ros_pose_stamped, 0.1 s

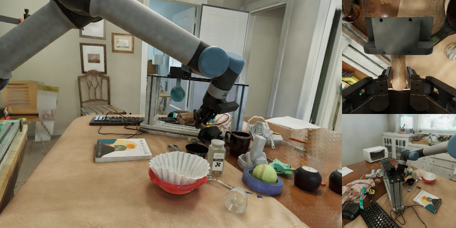R 774 152 95, -12 47 -87, -91 -40 -9, 26. Camera 478 -619 312, 21 95 -22, 98 -20 8
pose: {position: {x: 0.7740, y: 0.1522, z: 0.0948}, orientation: {x: -0.816, y: 0.519, z: 0.184, w: 0.174}}
gripper: {position: 0.0262}

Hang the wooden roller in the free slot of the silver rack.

pose: {position: {x: 0.7755, y: 0.1498, z: 0.1049}, orientation: {x: -0.817, y: 0.519, z: 0.181, w: 0.175}}
gripper: {position: 0.0004}
